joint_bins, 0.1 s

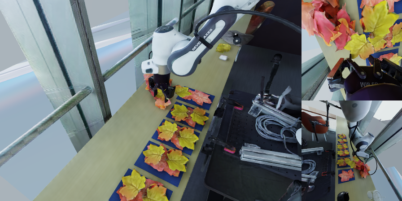R joints -8 39 12 -108 -15 147 -64, 628 42 92, 0 -2 -100, -98 20 0, 66. Camera 345 637 682, 37 -64 -68, -87 -50 0

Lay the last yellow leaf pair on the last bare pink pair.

127 127 126 126 130 130 131 124
